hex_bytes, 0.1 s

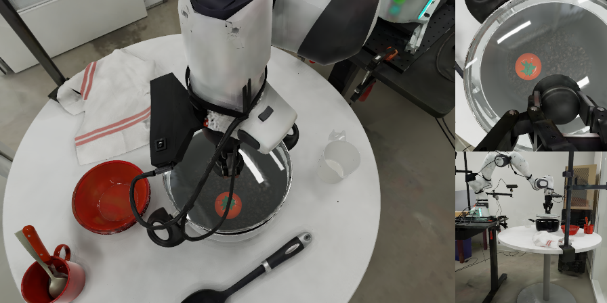R 0 478 229, 0 100 0, -10 0 99, 46. Camera 663, 0 89 46, 100 0 0

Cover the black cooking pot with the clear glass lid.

800800800800800800F0D
